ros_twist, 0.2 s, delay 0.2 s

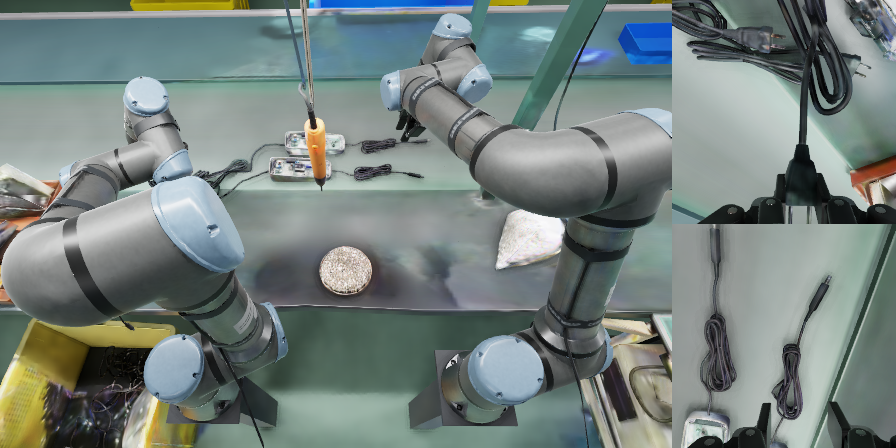R 635 -174 156, -5 24 -97, -98 -21 0, 42. L 518 499 214, 27 47 -84, -83 55 4, 22. Camera -139 -12 983, 50 2 -86, 1 -100 -2

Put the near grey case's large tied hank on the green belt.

right_twist: {linear: {x: 0.000, y: 0.000, z: 0.000}, angular: {x: 0.00, y: 0.00, z: 0.00}}
right_gripper: {position: 0.042}
left_twist: {linear: {x: 0.139, y: 0.040, z: -0.025}, angular: {x: -0.30, y: 0.11, z: 0.26}}
left_gripper: {position: 0.000}
